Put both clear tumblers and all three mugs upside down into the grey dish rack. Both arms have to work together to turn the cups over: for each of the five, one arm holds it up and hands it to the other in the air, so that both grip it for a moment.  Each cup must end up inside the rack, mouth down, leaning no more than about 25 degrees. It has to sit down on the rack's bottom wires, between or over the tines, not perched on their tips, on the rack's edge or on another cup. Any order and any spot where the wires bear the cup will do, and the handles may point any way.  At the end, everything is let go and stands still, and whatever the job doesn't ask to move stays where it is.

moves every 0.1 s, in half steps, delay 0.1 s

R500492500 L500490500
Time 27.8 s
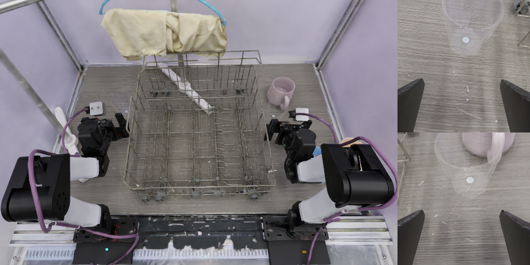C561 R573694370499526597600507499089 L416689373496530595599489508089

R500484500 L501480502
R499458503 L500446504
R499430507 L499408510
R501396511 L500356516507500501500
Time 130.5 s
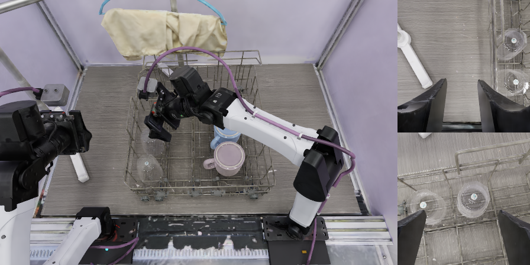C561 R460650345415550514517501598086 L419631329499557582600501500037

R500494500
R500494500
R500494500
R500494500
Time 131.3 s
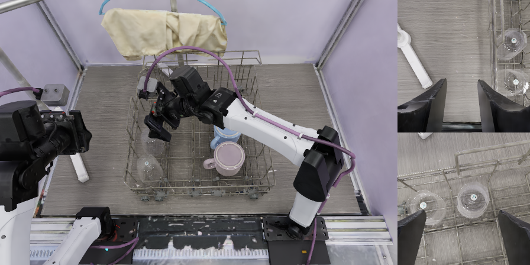C561 R460649345415550515517501598086 L419631329499557582600501500037

done
